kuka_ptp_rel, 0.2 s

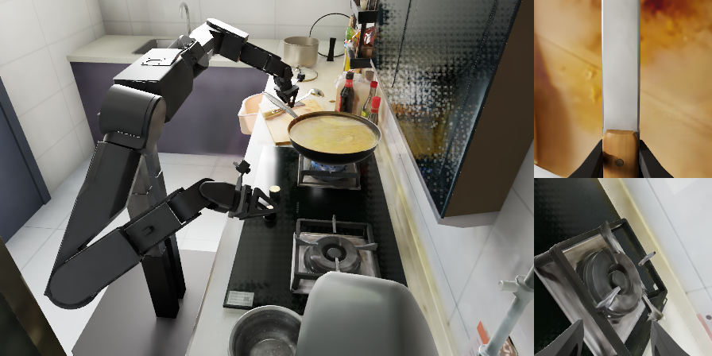R joints 14 44 10 -140 3 14 48, 311 -212 160, 89 22 -41, 46 -54 71, 46. L joints 40 -88 -61 93 111 45 -41, 330 603 96, 22 20 -95, 69 -72 1, 21. Camera 370 -918 741, -8 82 -56, 100 9 0

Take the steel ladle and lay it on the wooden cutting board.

R: PTP_REL {A1 4.66, A2 2.45, A3 -8.66, A4 1.09, A5 -12.59, A6 -6.32, A7 5.99}
R: GRIP(49.6)
L: PTP_REL {A1 -1.68, A2 3.32, A3 -0.82, A4 -1.59, A5 1.06, A6 0.22, A7 3.93}
L: GRIP(0.0)
